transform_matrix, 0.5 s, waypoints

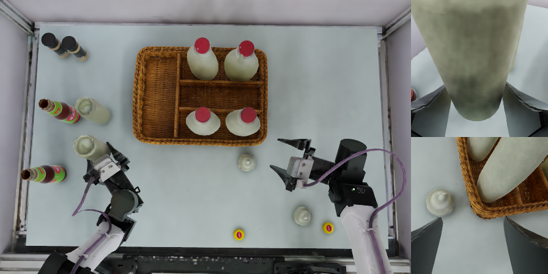R 351 -194 131, 31 88 -36, 93 -21 31, 72. L 353 301 110, 80 59 -6, 59 -80 -9, 58. Camera 302 1 1008, 11 0 -99, 1 -100 0
right matrix: -0.197 0.930 0.312 0.351 0.427 -0.205 0.881 -0.194 0.883 0.306 -0.357 0.131; gripper: 0.072
left matrix: 0.104 0.588 0.802 0.353 -0.039 -0.803 0.594 0.301 0.994 -0.093 -0.061 0.110; gripper: 0.058

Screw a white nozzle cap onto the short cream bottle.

right matrix: -0.408 0.903 0.137 0.316 0.667 0.192 0.720 -0.178 0.623 0.385 -0.681 0.122; gripper: 0.073
left matrix: -0.050 0.153 0.987 0.338 -0.012 -0.988 0.153 0.213 0.999 -0.004 0.051 0.156; gripper: 0.040
